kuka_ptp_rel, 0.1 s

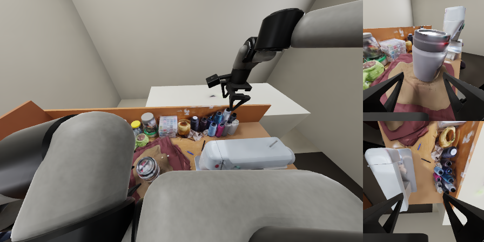R joints -101 57 -80 -117 21 50 -75, 420 -141 402, 0 0 -100, 100 0 0, 89. L joints -19 76 -94 -72 24 -87 2, 214 279 131, 57 -80 -16, -81 -58 -2, 89. Torso joints 659. Base. Camera 63 62 653, 70 -1 -72, -1 -100 0

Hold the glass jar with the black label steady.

L: PTP_REL {A1 2.89, A2 -0.05, A3 3.77, A4 0.86, A5 2.61, A6 -1.02, A7 -3.83}
L: GRIP(90.0)
